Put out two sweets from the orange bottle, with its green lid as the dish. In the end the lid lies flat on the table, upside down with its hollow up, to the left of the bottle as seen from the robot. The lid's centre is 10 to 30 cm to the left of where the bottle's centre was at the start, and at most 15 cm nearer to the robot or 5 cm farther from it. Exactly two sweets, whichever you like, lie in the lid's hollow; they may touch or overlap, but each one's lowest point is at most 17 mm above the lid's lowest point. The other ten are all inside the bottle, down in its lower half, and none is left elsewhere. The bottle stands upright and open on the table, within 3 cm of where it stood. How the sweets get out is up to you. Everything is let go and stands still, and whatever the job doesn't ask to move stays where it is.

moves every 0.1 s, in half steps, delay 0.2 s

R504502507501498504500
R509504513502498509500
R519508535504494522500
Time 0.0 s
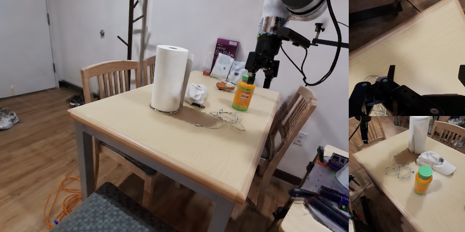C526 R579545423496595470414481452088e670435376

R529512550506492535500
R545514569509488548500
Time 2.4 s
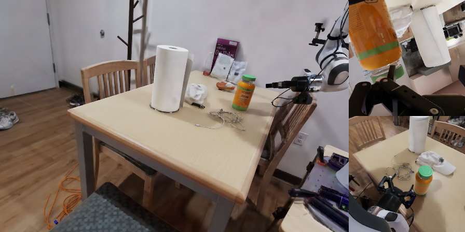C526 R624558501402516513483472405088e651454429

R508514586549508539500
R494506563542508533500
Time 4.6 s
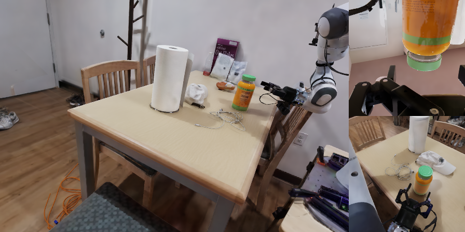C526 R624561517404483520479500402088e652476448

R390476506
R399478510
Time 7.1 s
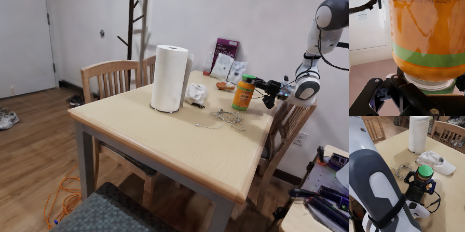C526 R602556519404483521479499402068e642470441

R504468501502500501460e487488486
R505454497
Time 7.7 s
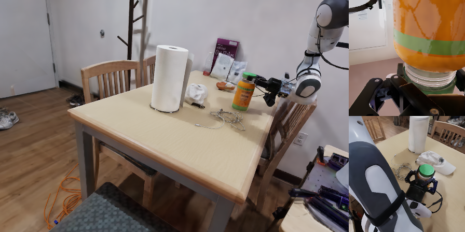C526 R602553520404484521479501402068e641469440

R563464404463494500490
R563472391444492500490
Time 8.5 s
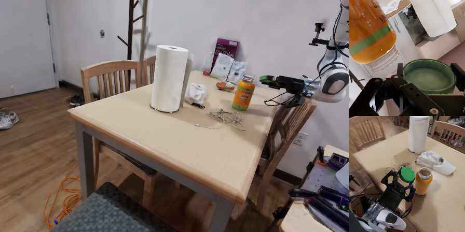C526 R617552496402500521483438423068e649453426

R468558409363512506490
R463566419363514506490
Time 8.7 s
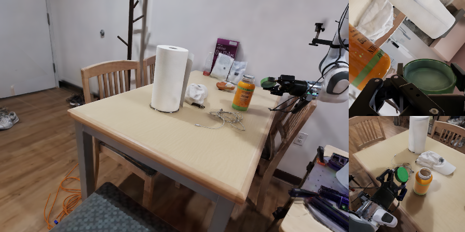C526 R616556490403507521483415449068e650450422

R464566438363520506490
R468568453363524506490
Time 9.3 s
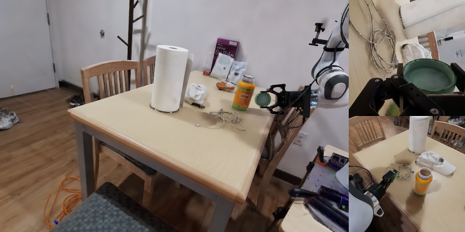C526 R609573478405526519486414549068e647448419

R502574501372544509490
R505572504378546511490
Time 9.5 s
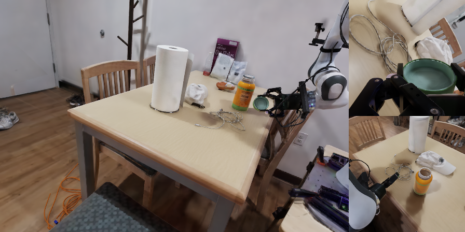C526 R609578477407532519493435575068e646449419

R504568507397540512490
R504566507413534512490
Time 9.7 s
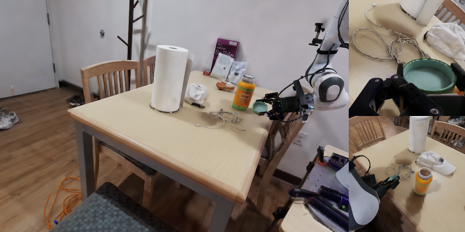C526 R609583477408535519504461592068e644451421

R504560507439524509490
R504556507460516507490
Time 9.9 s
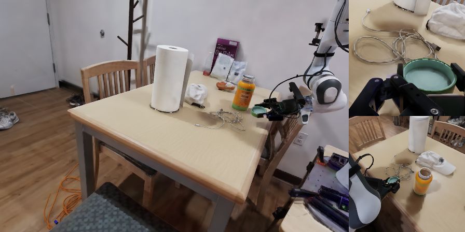C526 R609586477409537519511478597068e643452423

R502544507477508506490
R500534508488504507490
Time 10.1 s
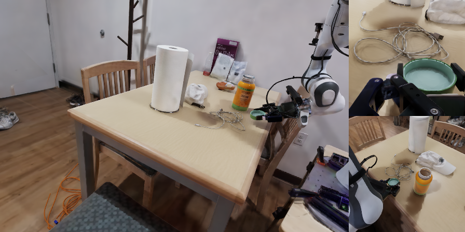C526 R609592477410539519518494598068e641455426

R498524508492502506490
R498516508494502507490
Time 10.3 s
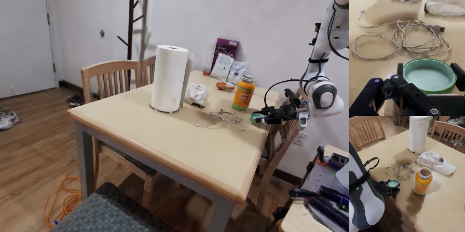C526 R609595477410539519519497598068e640458428

R498508506494502505490
R498502506496502505490
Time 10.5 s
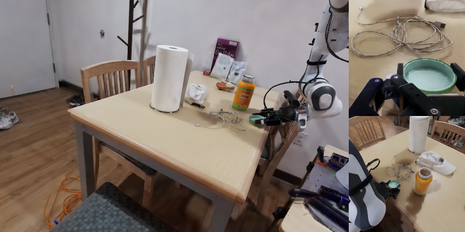C526 R609596477410540519519498598068e639459429

R498502506496502505490
R498502506496502505490
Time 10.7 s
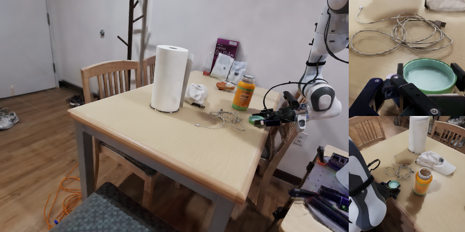C526 R609596477410539518519498598068e638460430

R498502506496502505490
R499502504496502505490
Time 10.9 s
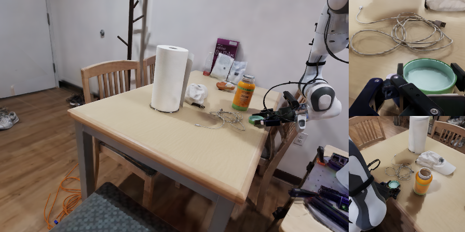C526 R609596477410539519519498598068e638460430

hold
hold
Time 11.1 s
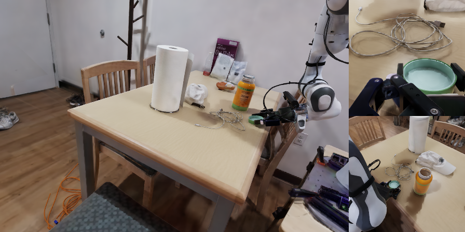C526 R609596478409538519520499598068e638461431

hold
hold
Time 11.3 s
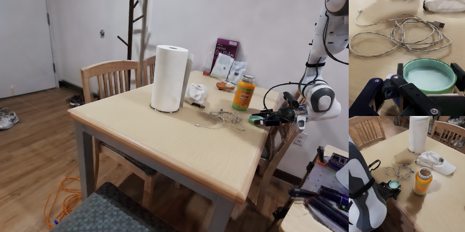C526 R609596478409537519520500598068e638461431

R500500500501500498520
R500500500501500498520
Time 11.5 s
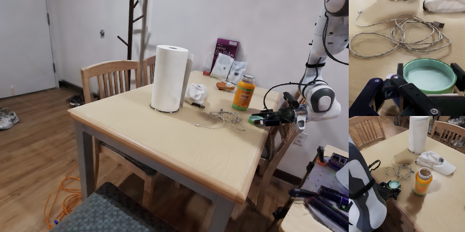C526 R609596478409537519520500598068e638461431

R500490500500500500520
R501480498499500502513
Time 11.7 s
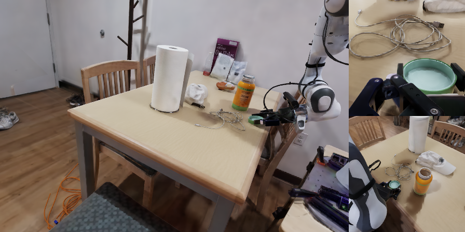C526 R609597478409537519520500598076e638461431

R503454503500500506500
R506430508503500511500
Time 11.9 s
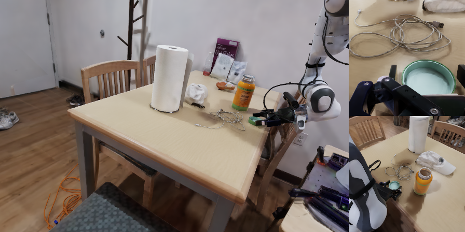C526 R609597478409537519520500598087e638461431

R516396525505500518500
R525374536505498524500
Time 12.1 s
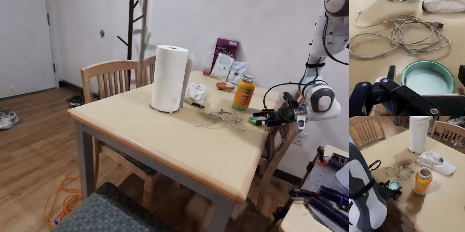C526 R609595479409536519521501598088e639461431

R537368559506498529500
R545372574506498531500
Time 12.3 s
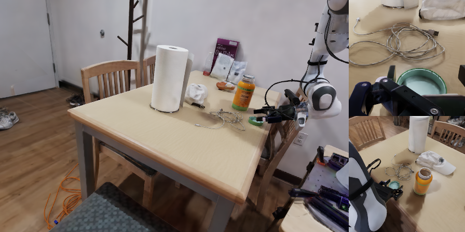C526 R610591481408533520521500598088e640459430

R550386587506498529500
R550400594506496529500
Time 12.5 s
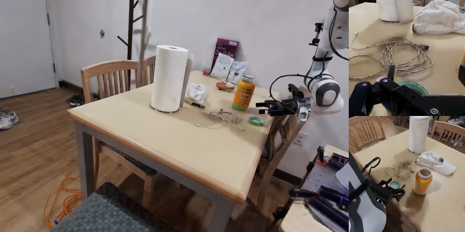C526 R613580488405524521522500598088e645457430

R551410596505494524500
R553422599504492522500e540526541
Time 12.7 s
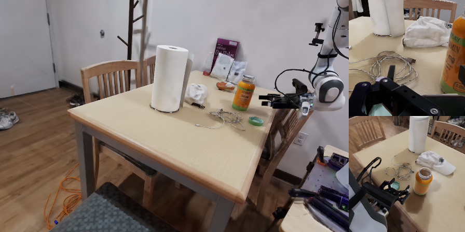C526 R616573494404518523523500597088e648457431

R545436588503492520500
R535442581501492517500
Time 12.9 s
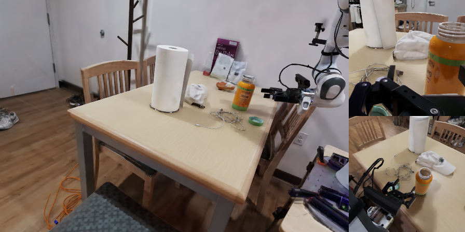C526 R621565504403509524524499597088e652458434

R516462553501492513500
R497476530499492510500
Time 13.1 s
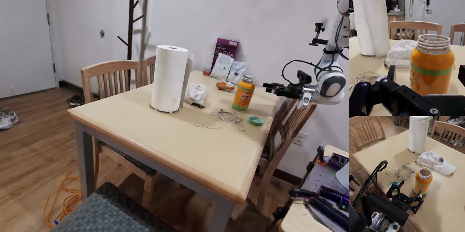C526 R624560511403504524524499597088e654460436

R490488512500492506500
R491492502501494504500
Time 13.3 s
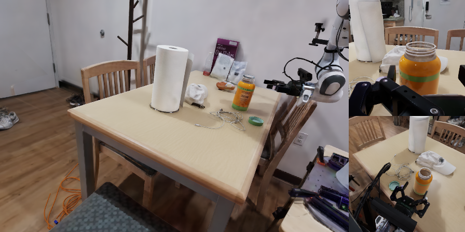C526 R625558515403502523523500597088e655461438

R498492499
R502490499
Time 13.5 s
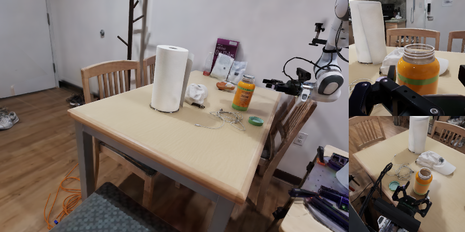C526 R624558515402502521521500598088e655462439

R504490499
R504488499
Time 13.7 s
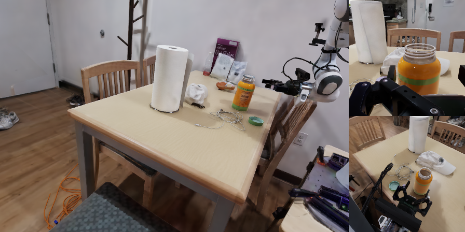C526 R623558515402502521521500598088e655462439

R504490499
R502494499
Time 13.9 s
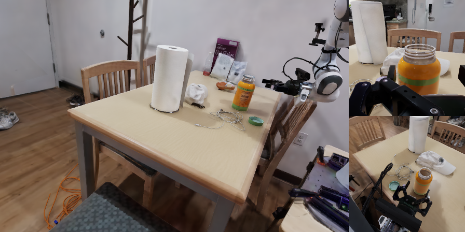C526 R624558515402501521521500598088e655463439

R501498496
hold
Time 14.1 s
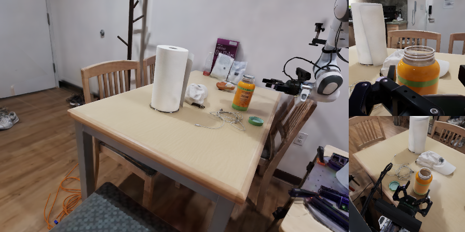C526 R624557516402500521521500598088e655463439

hold
hold
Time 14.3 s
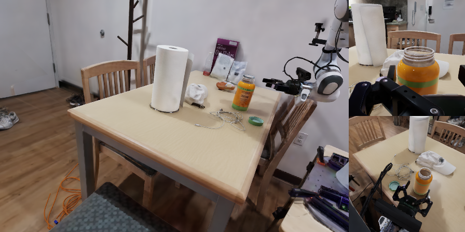C526 R624557515402500520520500598088e655463439

R465500505
R432500512
R401500519
R384504527
R392506527
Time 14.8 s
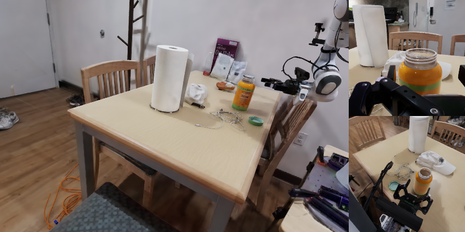C526 R620557516402499519519500598088e654463439

R411504526499504496500
R441504523499506496490
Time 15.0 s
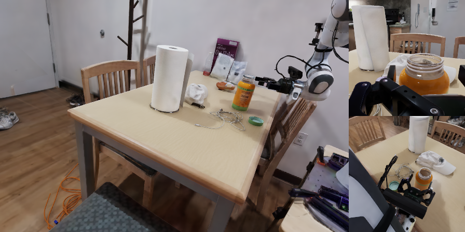C526 R609557517402498518518500598088e650463438

R463502520499508496490
R482502518499508496493
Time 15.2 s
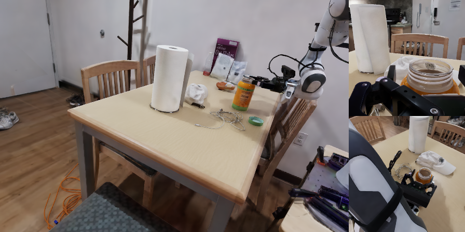C526 R603557518401498517517500599086e648463437

R492502514499508496500
R494502513499508496500
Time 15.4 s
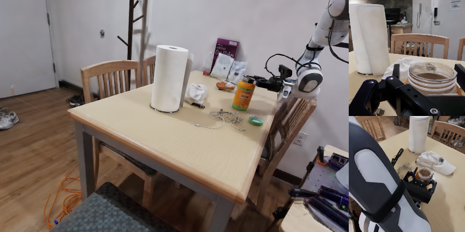C526 R602557518401498517517500599078e648463437

R495502511499506496500
R495502511499506496500
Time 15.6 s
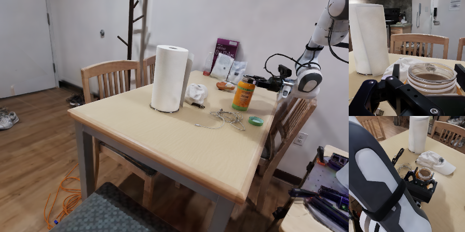C526 R602557519402498517517500598078e647463437

R495502511499506496500
R493500508499506498500
R493498504
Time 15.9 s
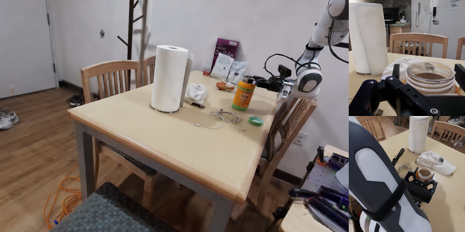C526 R602557520402499519519500598078e647463437

R496496499
R499498496
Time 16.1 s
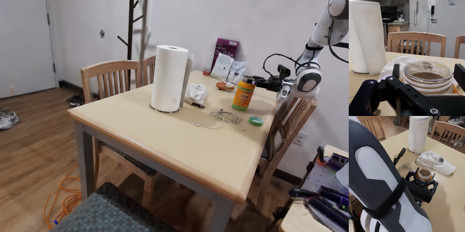C526 R601557520402500520520500598078e647463437

R504498495
R504500495
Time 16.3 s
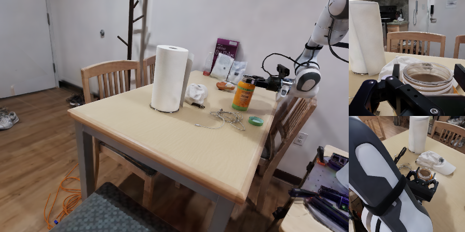C526 R600557521402500520520500598078e647463437

R503500497
hold
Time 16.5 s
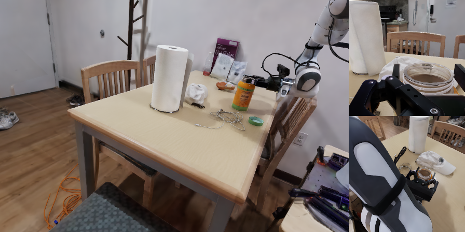C526 R601557520402500520520501598078e647462436

hold
hold
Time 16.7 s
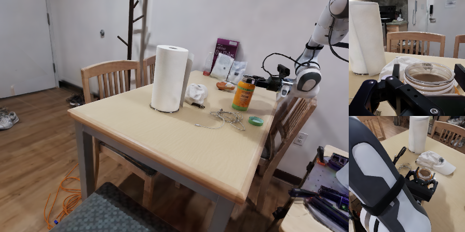C526 R601557520402500520520501598078e647462436

hold
R500500500502500501460
R500500500502500501460
